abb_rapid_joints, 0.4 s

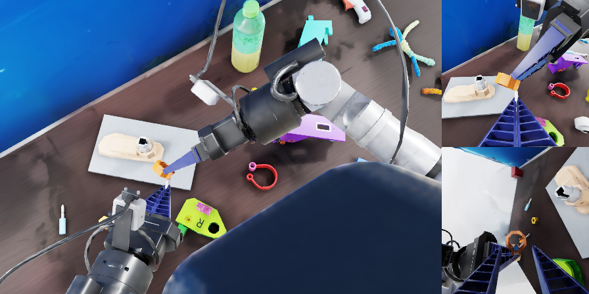R joints -15 -30 13 -97 -95 67 -91, 337 -17 156, 19 92 -34, 21 -38 -90, 48. L joints 12 25 -23 -129 42 40 116, 311 12 143, 58 -70 -42, -74 -67 10, 3. Camera 136 6 878, 25 -15 -96, -52 -85 0
T_ROB_R: MoveAbsJ [-15.2,-29.6,12.5,-97.4,-94.7,66.9,-91.2], vmax, fine, tool0;
T_ROB_R: g_MoveTo 47.7;
T_ROB_L: MoveAbsJ [12.3,24.7,-23.2,-129.4,42.1,40.3,115.6], vmax, fine, tool0;
T_ROB_L: g_MoveTo 3.5;

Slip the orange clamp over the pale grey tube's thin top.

T_ROB_R: MoveAbsJ [-16.2,-28.3,13.7,-96.6,-93.4,65.8,-91.1], vmax, fine, tool0;
T_ROB_R: g_MoveTo 48.7;
T_ROB_L: g_MoveTo 0.0;
